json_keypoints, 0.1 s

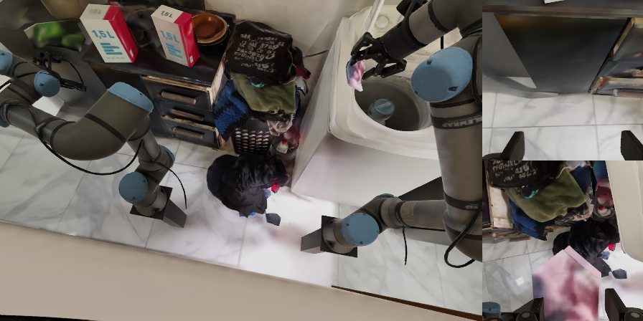R 356 -267 1181, 21 34 -92, -17 -91 -38, 56. L 374 826 866, 48 -1 -88, -2 -100 1, 88. Camera -210 -33 1681, 41 8 -91, 18 -98 0
{"right": {"points": [331.8, -307.9, 1291.0, 362.8, -232.3, 1195.3, 349.9, -301.6, 1166.6]}, "left": {"points": [317.0, 827.8, 971.3, 373.5, 772.6, 866.2, 375.2, 880.1, 865.6]}}

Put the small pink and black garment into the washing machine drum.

{"right": {"points": [369.4, -328.5, 1265.9, 396.9, -268.8, 1161.8, 390.4, -321.0, 1144.8]}, "left": {"points": [317.0, 827.8, 971.3, 373.5, 772.6, 866.2, 375.2, 880.2, 865.7]}}
